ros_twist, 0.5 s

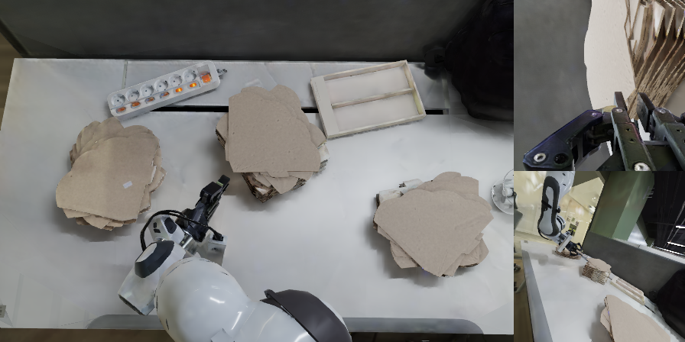R 557 246 146, 82 -49 -32, -27 16 -95, 19. Camera 255 167 1193, 30 0 -95, 0 -100 0

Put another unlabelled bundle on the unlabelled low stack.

twist: {linear: {x: 0.008, y: -0.004, z: -0.011}, angular: {x: -0.04, y: -0.07, z: 0.00}}
gripper: {position: 0.019}
